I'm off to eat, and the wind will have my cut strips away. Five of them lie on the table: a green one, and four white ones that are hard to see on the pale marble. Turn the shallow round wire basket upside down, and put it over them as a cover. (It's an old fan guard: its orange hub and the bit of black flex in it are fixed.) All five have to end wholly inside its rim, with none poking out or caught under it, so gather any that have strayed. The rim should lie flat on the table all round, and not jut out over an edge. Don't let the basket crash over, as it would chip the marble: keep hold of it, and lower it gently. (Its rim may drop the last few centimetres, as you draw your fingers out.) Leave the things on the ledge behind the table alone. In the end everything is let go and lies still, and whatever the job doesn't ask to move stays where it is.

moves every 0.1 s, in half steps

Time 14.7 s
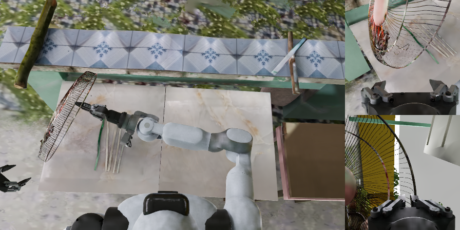C568 R410739359407473527526404493011e569752319 L352785301536579550582499443089e379706192

R560530485500500496490
R563526479499498492490
R545522481497498492490e551504480
R528518487499500492490e532506484
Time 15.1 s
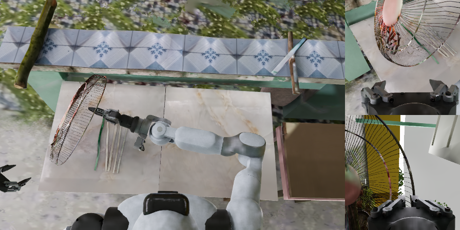C568 R422746355406478527521402494010e581752315 L352785301536579550582499443089e379706192

R513508493
R506502503
R502500504
R502500504
R502500504
R502500504
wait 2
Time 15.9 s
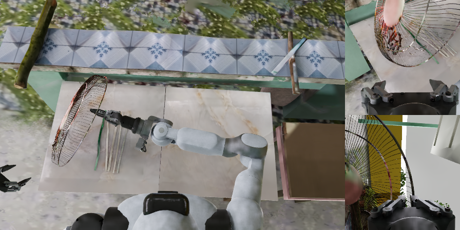C568 R423746355406479527520402494010e584752313 L352785301536579550582499443089e379706192

R544518487497500494540
R588536472496500485540
R597554463494500481540
R586560454494498483540
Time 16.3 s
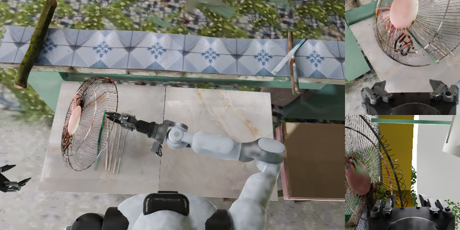C568 R438754352405489529510401496049e597749308 L352785301536579550582499443089e379706192

R578570457494496483527e573496444
R573584460494498481515e563502443
R564590467494500483500
R556594468494498485500
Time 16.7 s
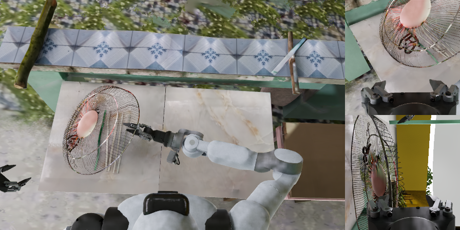C568 R455773345404504529495400500076e611748297 L352785301536579550582499443089e379706192

R550602472494498485500
R547606475494498485500
R541612477494498483500e514520465
R539614480494500483500e508528467
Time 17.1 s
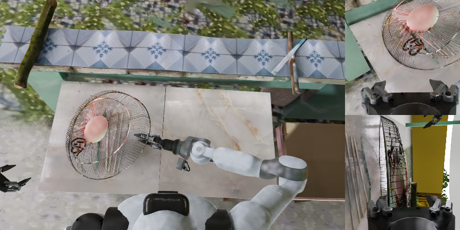C568 R465796340405517527483401503076e615749291 L352785301536579550582499443089e379706192

R532614486494502485500
R528614487494500485500
R518608484494498485500
R512602485495500487500
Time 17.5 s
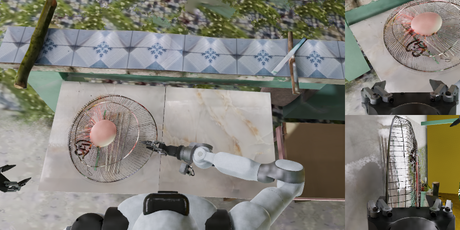C568 R470818339408529527472404507076e614754288 L352785301536579550582499443089e379706192

R505584489495500489500e483532488
R503568488495498491500e485530488
R502538498
R500524500498500498500
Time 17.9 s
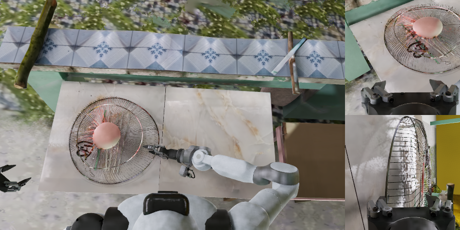C568 R472830337410534526467406509076e611758287 L352785301536579550582499443089e379706192

R496510498
R495502495
R496498496
R496498496
R496498496
R496498496
R498498496
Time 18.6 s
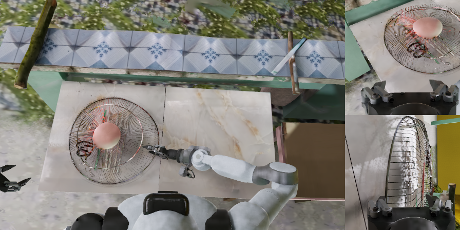C568 R471832337410535526467406509076e611759287 L352785301536579550582499443089e379706192

hold
hold
hold
hold
R496504502497500488514
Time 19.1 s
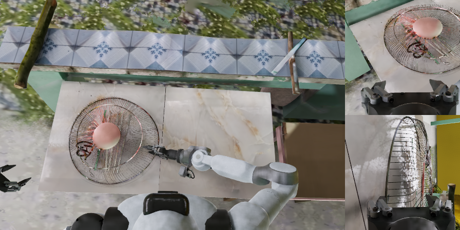C568 R471832337411537526465407510078e610758288 L352785301536579550582499443089e379706192

R492508503493500475514
R489498507495500473510
R493498505495500473500
R508498499496500479500
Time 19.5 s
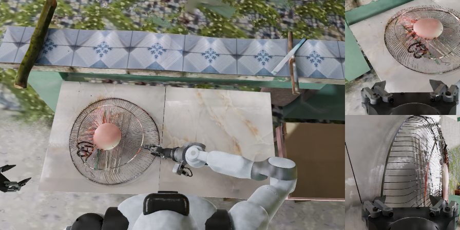C568 R471834337420555523447416515089e610756292 L352785301536579550582499443089e379706192

R521498496498498486500
R541498493497500492500
R549488492
R556460488
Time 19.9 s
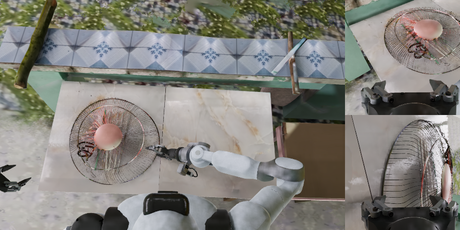C568 R479832334422559522444419516089e615751289 L352785301536579550582499443089e379706192

R558436487e555460456
R552426490e552460456
R544430489
R531452494
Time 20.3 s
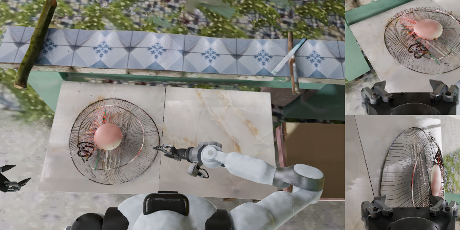C568 R489818331422558522444419516089e624743282 L352785301536579550582499443089e379706192

R522468501
R512488501
R505498505
R504502504
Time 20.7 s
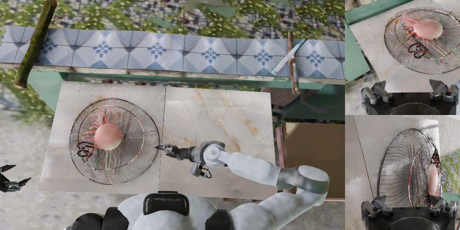C568 R490815331422558522444419516089e626740280 L352785301536579550582499443089e379706192

R504502504
R504502504
R504502502
R502502502
hold
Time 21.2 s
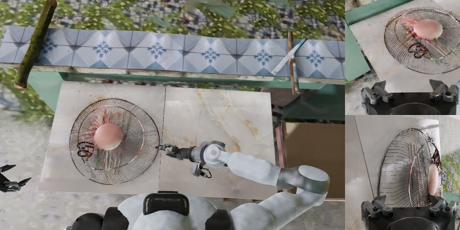C568 R490816331422559522444419516089e626740280 L352785301536579550582499443089e379706192

hold
hold
hold
hold
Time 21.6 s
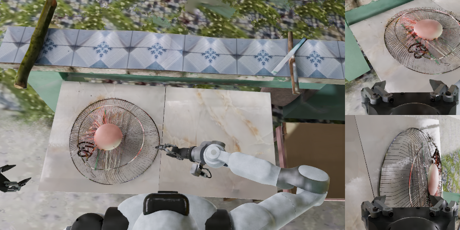C568 R491816331422559522443419516089e626740280 L352785301536579550582499443089e379706192

hold
hold
hold
hold
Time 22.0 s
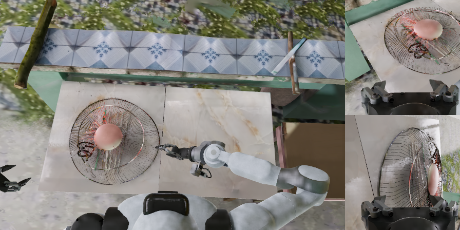C568 R491816331422559522443419516089e626740280 L352785301536579550582499443089e379706192

done
